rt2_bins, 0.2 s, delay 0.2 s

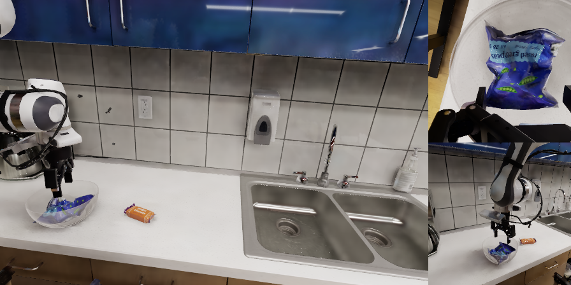R 482 162 113, 0 1 -100, 93 36 0, 87. Camera -72 -358 499, 95 7 -31, 9 -99 6

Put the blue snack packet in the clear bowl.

0 128 128 137 128 128 128 0
